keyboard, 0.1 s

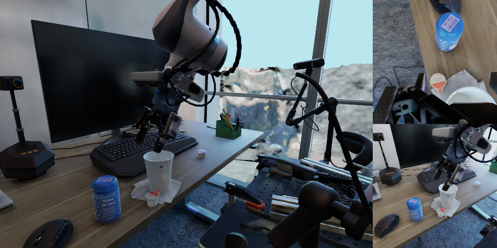R -105 186 515, -39 85 -34, -65 0 76, 88. Camera 340, 0 23 97, 100 0 0

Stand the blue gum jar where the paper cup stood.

> a6 f1 s6 i2 l2
